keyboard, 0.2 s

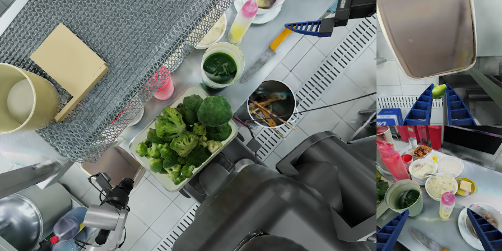R 273 463 290, -80 57 19, 22 -1 98, 102. L -283 869 -281, -12 99 12, 67 -1 74, 20. Camera 760, 1 100 -2, 100 -1 0

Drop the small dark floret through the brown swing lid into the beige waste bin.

L> a5 f16 w2 q2 j1 x7
